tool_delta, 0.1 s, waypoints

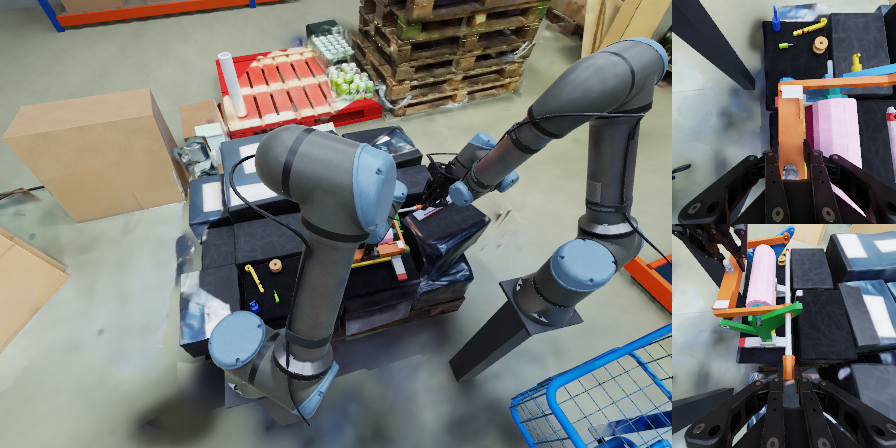R 320 941 805, -49 87 -10, -21 0 98, 19. L 83 964 609, -25 97 -5, -22 -1 98, 37. Camera 1146, -1 79 61, 100 1 0

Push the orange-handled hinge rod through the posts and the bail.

R505501503500500500482 L500500501500500500463
